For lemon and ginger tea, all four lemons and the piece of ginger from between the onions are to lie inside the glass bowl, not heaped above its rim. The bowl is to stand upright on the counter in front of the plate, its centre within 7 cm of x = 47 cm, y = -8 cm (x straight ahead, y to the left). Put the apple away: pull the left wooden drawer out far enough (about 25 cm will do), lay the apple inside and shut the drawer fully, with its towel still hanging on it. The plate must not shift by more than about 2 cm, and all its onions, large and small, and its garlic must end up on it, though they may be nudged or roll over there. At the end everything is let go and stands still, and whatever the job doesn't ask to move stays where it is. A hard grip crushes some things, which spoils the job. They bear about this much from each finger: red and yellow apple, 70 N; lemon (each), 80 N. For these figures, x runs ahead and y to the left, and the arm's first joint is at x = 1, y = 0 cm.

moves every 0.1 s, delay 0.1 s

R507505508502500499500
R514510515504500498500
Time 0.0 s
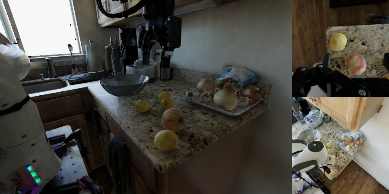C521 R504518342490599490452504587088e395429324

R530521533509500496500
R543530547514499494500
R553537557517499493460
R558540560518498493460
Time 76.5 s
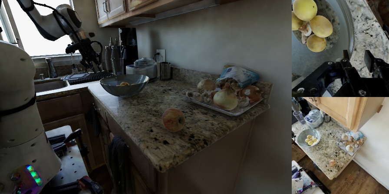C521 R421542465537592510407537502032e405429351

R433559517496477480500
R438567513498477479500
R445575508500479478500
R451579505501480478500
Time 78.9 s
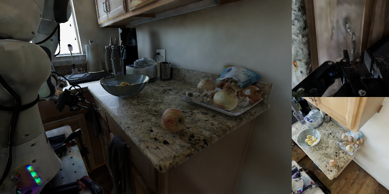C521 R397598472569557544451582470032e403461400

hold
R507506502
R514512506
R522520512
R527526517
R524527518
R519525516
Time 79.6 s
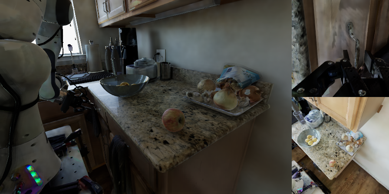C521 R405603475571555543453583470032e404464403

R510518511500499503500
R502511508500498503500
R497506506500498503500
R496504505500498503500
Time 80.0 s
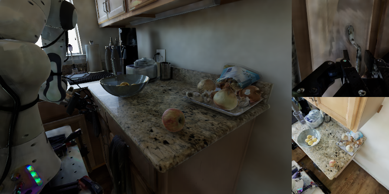C521 R408606477572556542453583470032e406468405

R496503504500498503500
R496504503500498503500
R498503502500498503500
R500502501
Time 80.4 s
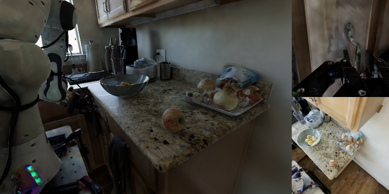C521 R407607478570557543452582470032e406468405

hold
hold
R500500498
R498500498
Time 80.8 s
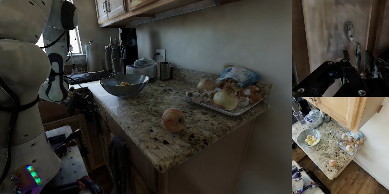C521 R408607478569558544451582469032e407468405

R498499498
R499499498
R500499498
R501499498
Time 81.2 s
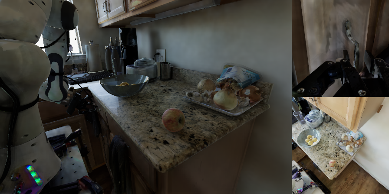C521 R407608478569558544451581469032e407468405

R501499499
R501498500
R501498500
R501498500
R501498500501500499468
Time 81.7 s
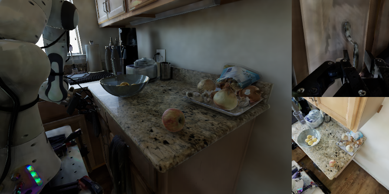C521 R407608478569558543451581469032e407468405

R501498500500500499469
R501498500500500499471
R501498500500500499480
R490498494500500499489
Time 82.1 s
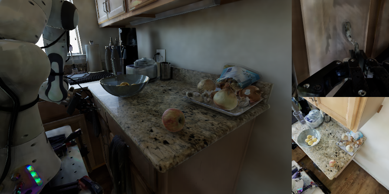C521 R407608478569558544451582470011e407468405

R481498487500500499489
R466498478500500499489
R452498470
R443498464
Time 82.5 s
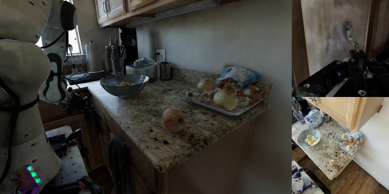C521 R402608475569558544451582469011e404468405

R438498461
R438498461
R441498462
R443498464
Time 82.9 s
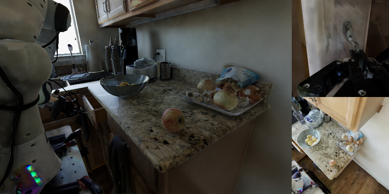C521 R385608464569558544452582468011e397468404

R445498465
R445498465
R445497465
R446497466
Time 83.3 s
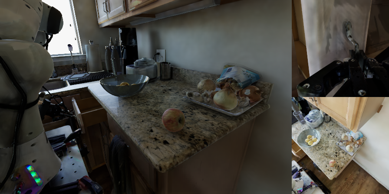C521 R370608454568558545451581468011e389470403

R446497466
R455497471
R463497476501503499490
R476497485501503499490
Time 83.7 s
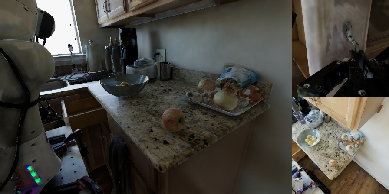C521 R357608446567558545451581468011e382472402

R486497491501503499490
R493497495500503499490
R496497497500503499490
R495497497500504499519
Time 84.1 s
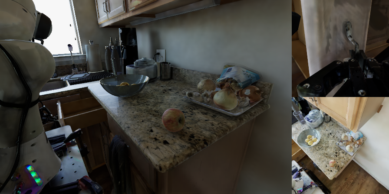C521 R354608444567558546451581468011e380473401

R495497497500504499519
R495497497500503499519
R495500498500502499511
R497502498
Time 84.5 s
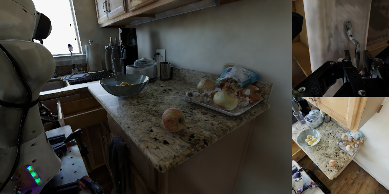C521 R353606444569558544451582470029e379473401

R500504499
R502505500
R503504501
R502503502
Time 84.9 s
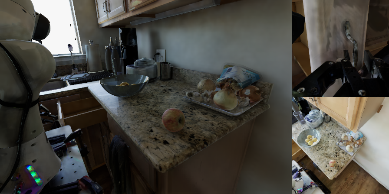C521 R353607443569557544451582470030e378473401

R500502502
hold
hold
hold
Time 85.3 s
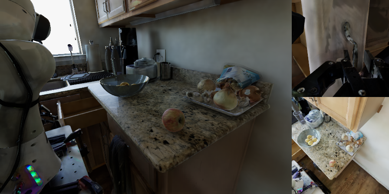C521 R353607443570557543451582470030e378474401

hold
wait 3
R496490494
R491481488
R496459474499503504500
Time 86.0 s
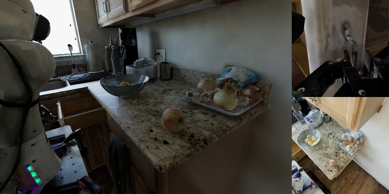C521 R352607443569557544451582470030e378471400

R505438462498506507500
R528423458498509509540
R549417459499510511540
R574427466500512512540
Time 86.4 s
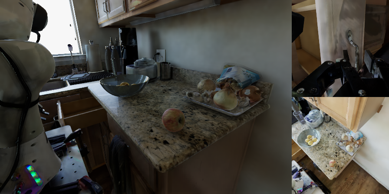C521 R352592432568564535442577472041e384459392

R591438472500512512540
R603452478500513511539
R608460481501514511530
R609467484502515510522
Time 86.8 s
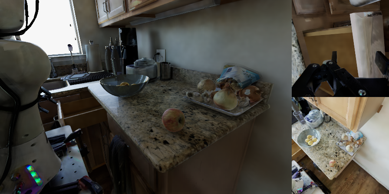C521 R375579428562575522427566481075e397438372

R608470485503516510514
R606472485504517510505
R604473484504518510500
R601475481504518510500
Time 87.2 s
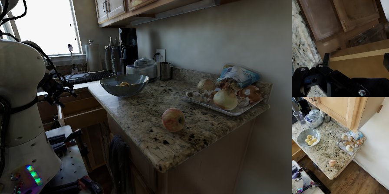C521 R405572426556582511417556496088e399429348

R598477478504519510500
R594479473504519511500
R591481469504520511500
R589483464504520511500
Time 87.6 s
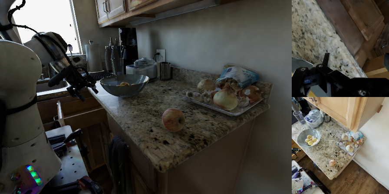C521 R430566422548587503413548514088e399428335

R586484461504520510500
R583486457505519510500
R581488454505519510500
R578489450505518509500
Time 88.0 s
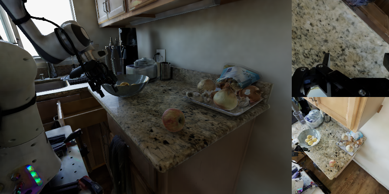C521 R461560411537593497415535538088e401428328

R575490447506518509500
R572489445506517508500
R571488443506517508500
R568488440507516507500
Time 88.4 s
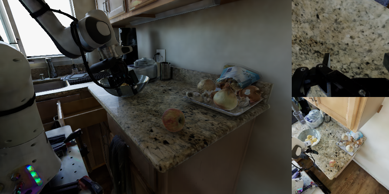C521 R484557396527596496421525556088e403428325

R566488437507515507500
R563489434507513506500
R560490431506512506500
R554492435505510505500
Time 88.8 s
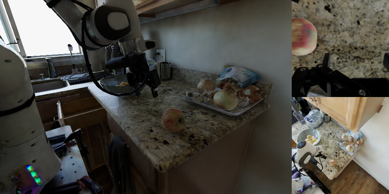C521 R504552377521598502430514570088e405428321

R547494439504508505500
R534497453502505504500
R524499464500503504500
R512502479498501503500
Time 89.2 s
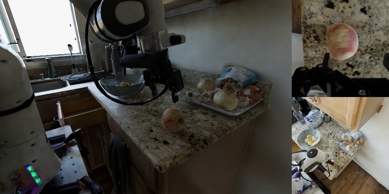C521 R517549361519598506436508576088e408428320

R505503488498500503500
R500504493498500502500
R498504494498500502500
R498504494
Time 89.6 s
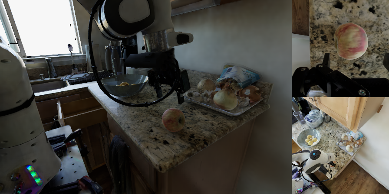C521 R519549360519598506436508577088e409428321

R498504495
R498503495
R499502496
hold
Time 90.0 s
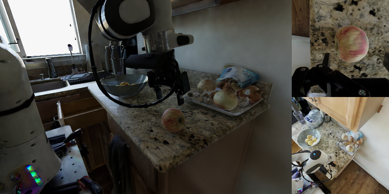C521 R518550359518598504436508577088e410428321

hold
hold
hold
hold
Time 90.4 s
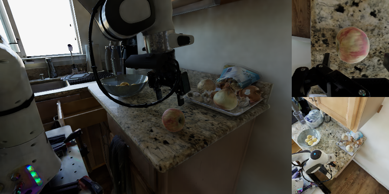C521 R518550358517598504436508576088e410428322

hold
R503512501
R505525503
R509543503
R513557504
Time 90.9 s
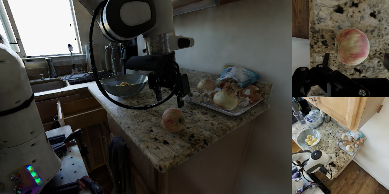C521 R518553359516599504436507577088e412428324

R512556503
R510549502
R508531501
R508515501
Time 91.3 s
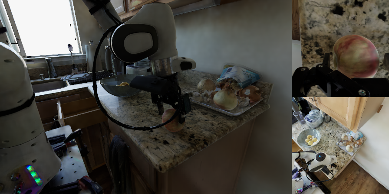C521 R520569359515599504436506577088e424429335

R507504501
R507498501
R505497501
R504498502
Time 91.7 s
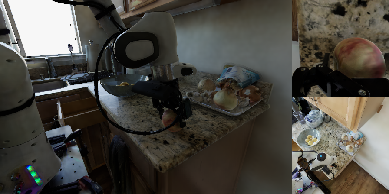C521 R521570359515599503436508576088e427429338

R502499502
R500499502
hold
R497501500
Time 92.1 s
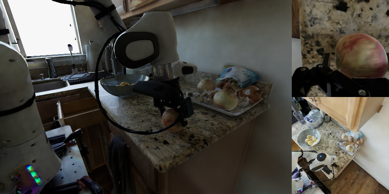C521 R522570360517598504436508576088e427429338

R497501500
R497501500
hold
hold
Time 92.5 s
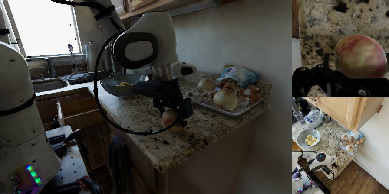C521 R522570360517598504436508576088e427429338

hold
hold
R500498500500500500460
R500498500500500500460
R500498500500500500460
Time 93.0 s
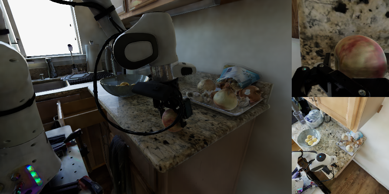C521 R522570360517598504436508576077e427429338

R500498500500500500460
R495488504500500501460
R491478508500500501460
R472466522499499502460
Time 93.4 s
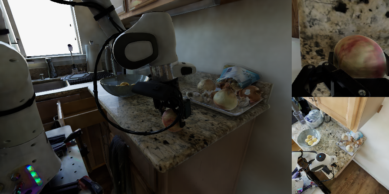C521 R521570360517598503435509576075e425429336

R454458535499498504490
R437458545498497504490
R427462548498496504490
R422471547497496504490
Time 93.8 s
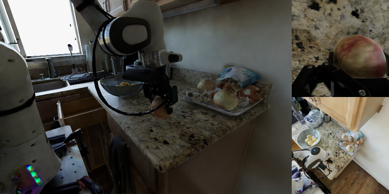C521 R507560374513599502431507572075e415428328

R421480544496496505490
R420490543496495505490
R420496543496495505490
R418503543496494505490
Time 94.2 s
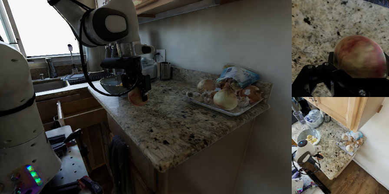C521 R483557389508600500426506567075e405428321

R418507542496494505490
R417509541496494505490
R418509540497494505490
R418509540497494505490
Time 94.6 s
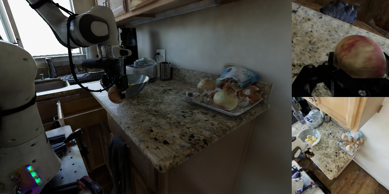C521 R458560402504600498420504560075e403429319

R419509541497494505490
R421511545497494504490
R423513548497493504490
R427517557497493503490
